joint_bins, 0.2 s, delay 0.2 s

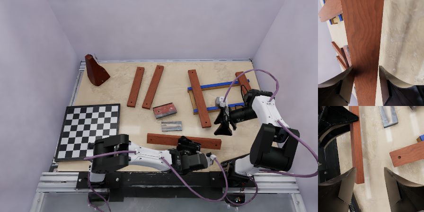R joints -14 84 58 -81 -53 -95, 206 -238 144, 1 81 -58, 96 -18 -23, 57. L joints -87 112 68 -14 -44 30, 157 -93 80, 72 -33 -61, -63 6 -78, 46. Camera -159 -1 963, 51 2 -86, 0 -100 -3

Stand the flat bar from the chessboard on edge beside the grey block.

128 130 128 126 127 127 166 128 128 128 127 128 128 1
